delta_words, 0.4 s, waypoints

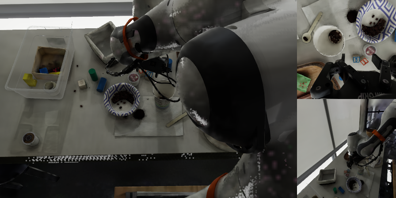R -10 725 491, -2 100 -3, -94 -1 34, 72. Camera 870, -1 89 46, 100 1 0

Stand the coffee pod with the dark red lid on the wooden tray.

R left 49 down 45 away 36 tipaway 1 cw 5 tipright 1 close 1
